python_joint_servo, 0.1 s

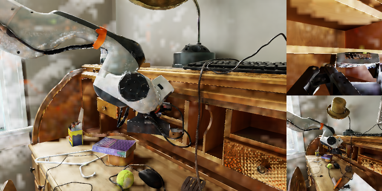R joints -14 51 -15 -70 98 132 -109, 863 -244 257, 85 35 -41, -38 92 0, 52. Camera 236 -655 453, 78 59 -18, 61 -80 1
arm.servo_j([-0.241, 0.889, -0.260, -1.229, 1.709, 2.306, -1.907])
arm.gripper.move(0.052)

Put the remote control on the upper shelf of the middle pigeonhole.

arm.servo_j([-0.241, 0.881, -0.260, -1.238, 1.709, 2.303, -1.911])
arm.gripper.move(0.018)
